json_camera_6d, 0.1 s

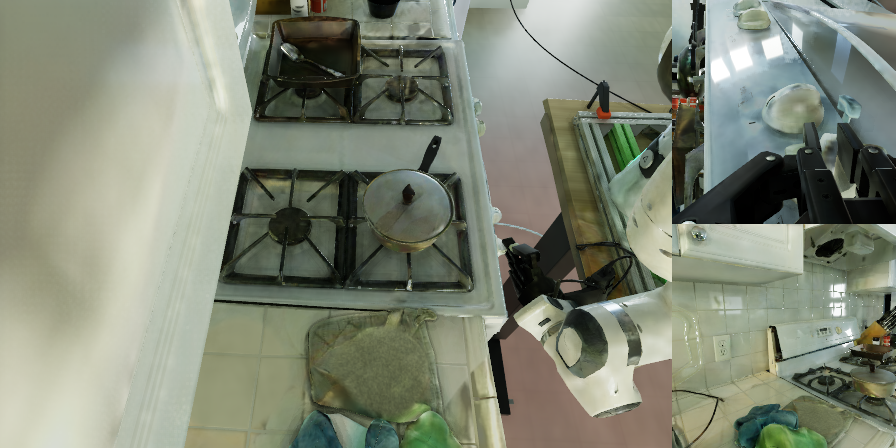R 353 47 891, -18 -66 73, 18 70 69, 19. Camera 715, -1 -53 -85
{"arm": {"position": [0.353, 0.047, 0.891], "rotation": [0.967, -0.253, 0.004, 0.181, 0.704, 0.687], "gripper": 0.019}}

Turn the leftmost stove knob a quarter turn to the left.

{"arm": {"position": [0.352, 0.044, 0.897], "rotation": [0.958, -0.278, -0.066, 0.203, 0.500, 0.842], "gripper": 0.019}}
